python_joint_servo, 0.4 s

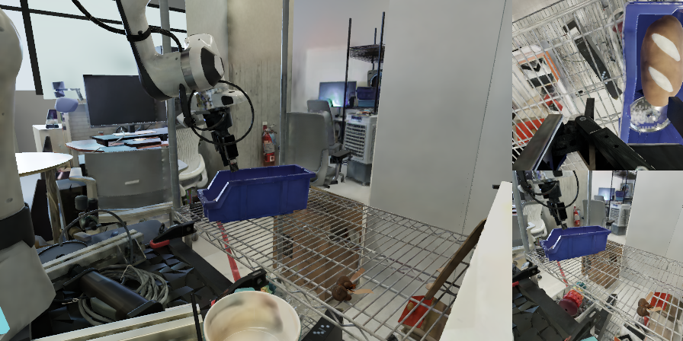R joints 21 16 4 -132 -25 155 62, 518 229 142, 21 -7 -98, 27 96 -1, 71. Camera 73 -496 352, 57 78 -25, 80 -59 0
arm.servo_j([0.361, 0.282, 0.072, -2.300, -0.436, 2.710, 1.085])
arm.gripper.move(0.071)

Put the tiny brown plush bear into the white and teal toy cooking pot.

arm.servo_j([0.062, 0.261, 0.099, -2.418, -0.258, 2.790, 0.568])
